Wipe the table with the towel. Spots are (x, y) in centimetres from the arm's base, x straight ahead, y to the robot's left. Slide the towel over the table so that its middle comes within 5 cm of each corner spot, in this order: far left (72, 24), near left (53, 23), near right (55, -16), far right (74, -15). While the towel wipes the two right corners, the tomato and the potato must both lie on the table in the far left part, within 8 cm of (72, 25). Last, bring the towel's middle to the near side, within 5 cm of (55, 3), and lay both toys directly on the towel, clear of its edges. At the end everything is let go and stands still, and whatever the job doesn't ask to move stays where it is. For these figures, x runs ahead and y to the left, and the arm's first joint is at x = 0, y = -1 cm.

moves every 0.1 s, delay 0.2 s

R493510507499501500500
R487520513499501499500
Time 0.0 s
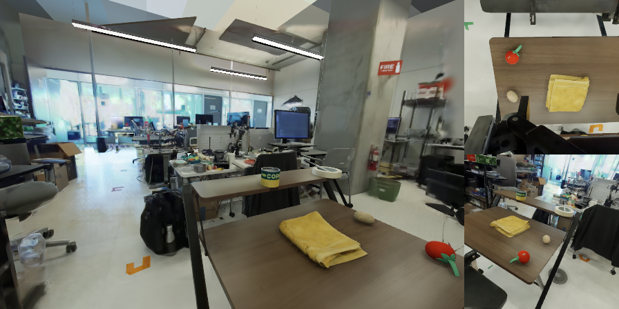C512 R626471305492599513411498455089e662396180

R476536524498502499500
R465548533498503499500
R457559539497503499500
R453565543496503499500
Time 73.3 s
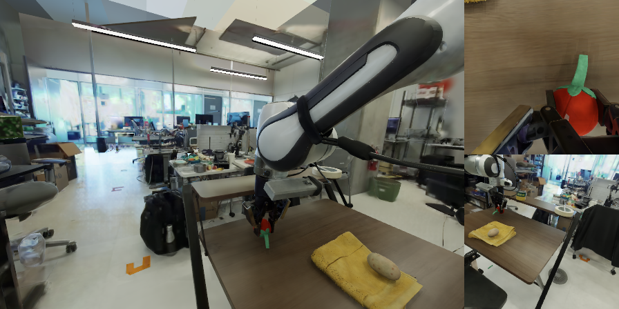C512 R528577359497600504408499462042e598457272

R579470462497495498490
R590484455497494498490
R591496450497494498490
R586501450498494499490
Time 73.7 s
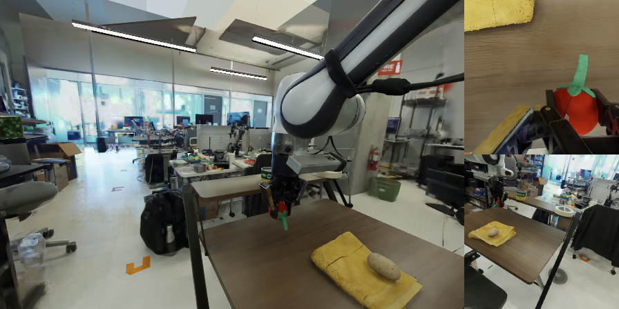C512 R542563355498600503409499458042e604438270

R571508458499494500490
R558513467500494500490
R539522479500496500490
R523529489501497500490
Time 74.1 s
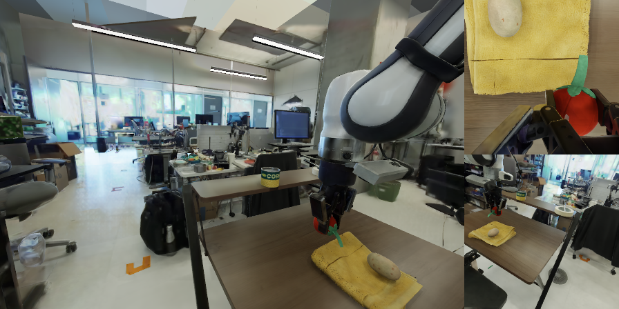C512 R567565341500600499412499453042e613423267

R509529498
R500529505
R496523510
R495519514
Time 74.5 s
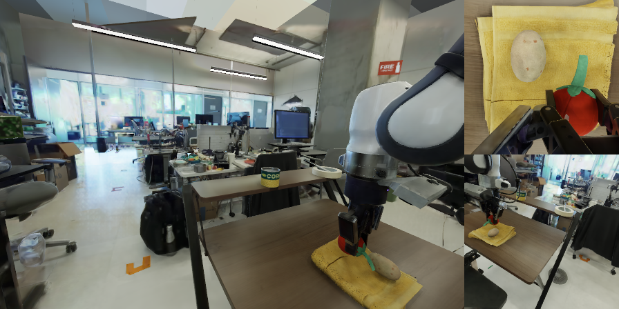C512 R576572333500600498413499450042e616421267

R495513515
R494509516
R494507517
R494506517
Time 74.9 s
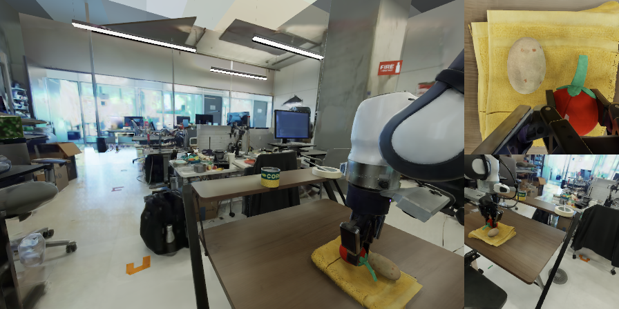C512 R577576332500600498414499450042e616423268

R494506517
R494506516
R495505513501500501531
R497504509501500500531
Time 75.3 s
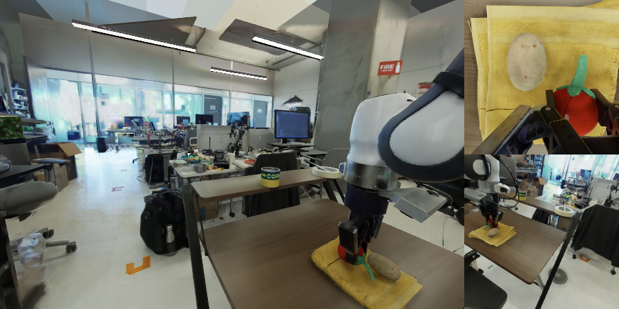C512 R576577334500600498414499449042e615424269

R498502505500500500531
R499500501500500500525
R500499499500500500515
R501498498500500500506
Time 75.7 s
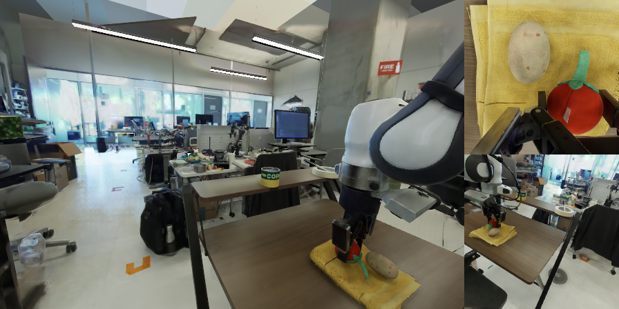C512 R575578337500600499414499449062e615427270

R501497498
R501497498
R501497498
R501497498
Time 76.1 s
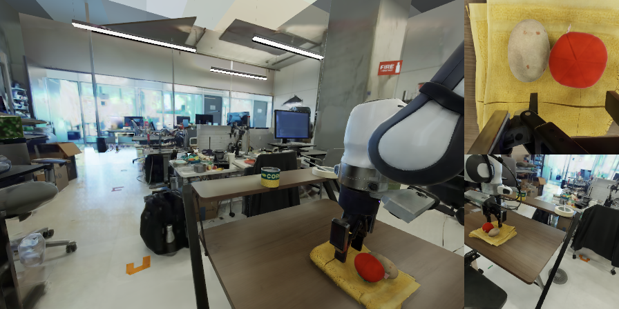C512 R575578337500600500414499449072e615427270

R501497498
R501497498
R501497498
R501497498
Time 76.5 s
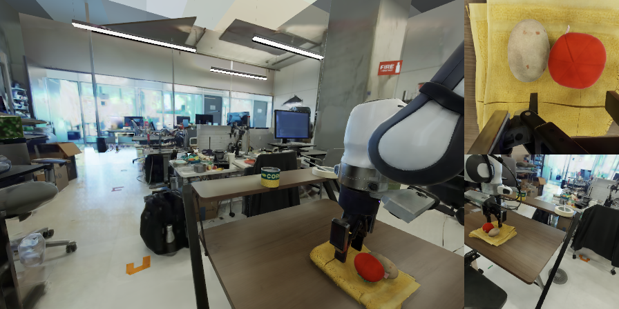C512 R575578337500600500414499449072e615427270

R501498497
R501498497
R501499497
R501500498
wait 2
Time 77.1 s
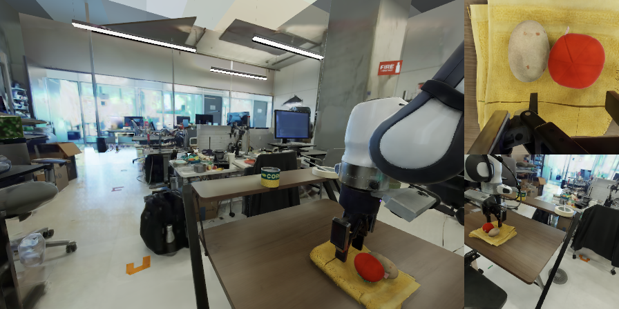C512 R575578337500600500414499449072e615426270

hold
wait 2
R499486500
R499471500
R502449500500502500500
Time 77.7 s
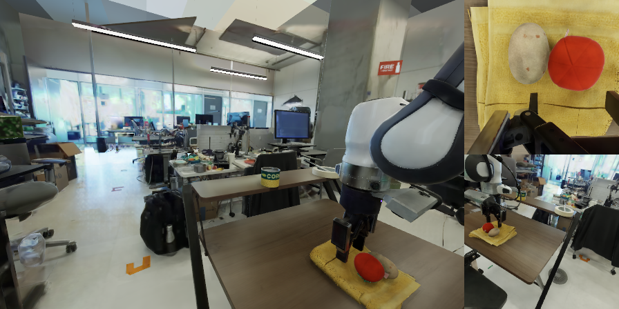C512 R575578336500600499414499449072e615425269

R506431498499503499500
R513428496498506499509
R518432494498509499509
R520449493498512499515
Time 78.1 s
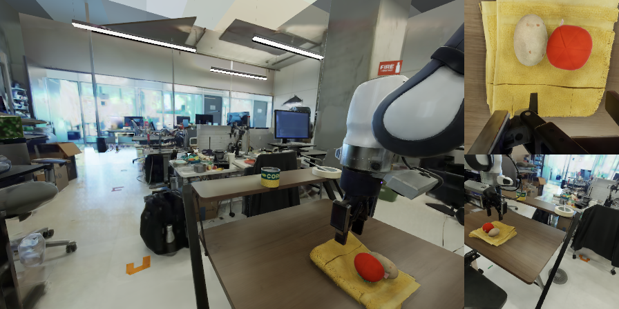C512 R574565338499600501414500450073e618419265

R519465492497513499507
R512482492497511500507
R506493493497508500500
R502500495497505500500
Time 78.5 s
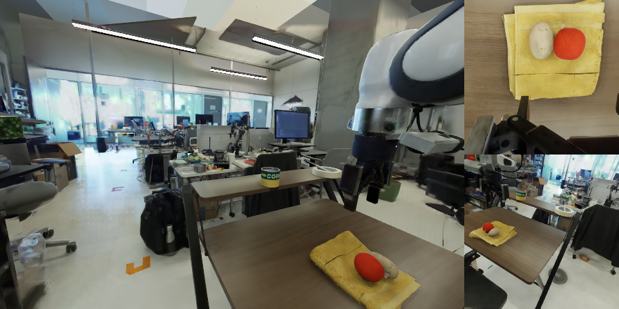C512 R579549338500600502410501456089e623409257

R501501496497504500500
R500501497498504500500
R500500498498504500500
R499500499498503500500
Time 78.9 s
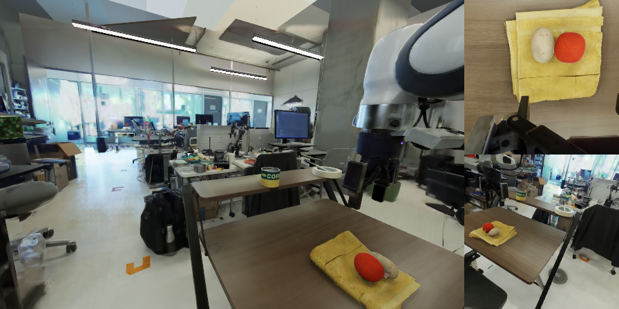C512 R580548337500600501409500459089e624408256

hold
R498499501
R498499502
R498499503
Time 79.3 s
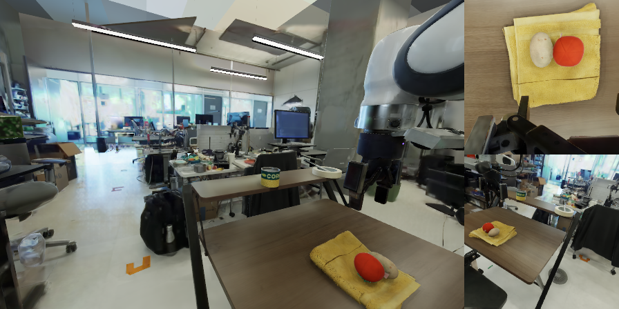C512 R581548336500600499408499462089e624408256

R498499502
R499500502
hold
hold
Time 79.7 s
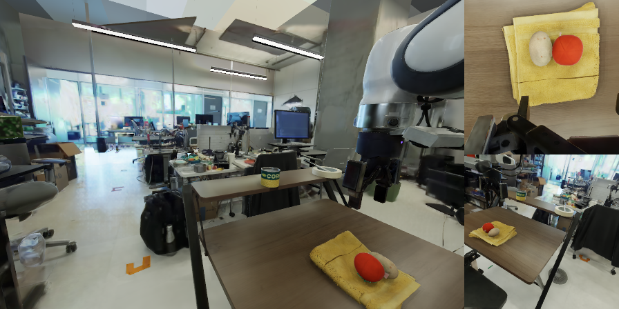C512 R580548337500600499408499462089e623408256

hold
hold
hold
hold
